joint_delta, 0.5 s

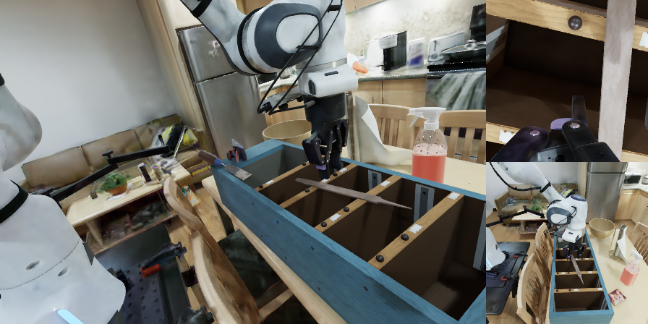R joints -19 15 5 -128 -4 142 68, 525 -125 229, -1 2 -100, 99 16 0, 43. Camera 164 -440 483, 42 82 -39, 81 -53 -24

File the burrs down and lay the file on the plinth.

R504537492524487516512501
